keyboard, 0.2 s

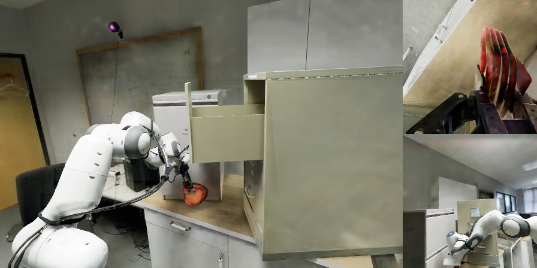R -84 589 1118, 35 93 3, -12 1 99, 25. Camera 752, -1 24 97, 100 5 0

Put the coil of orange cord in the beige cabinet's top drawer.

> x25
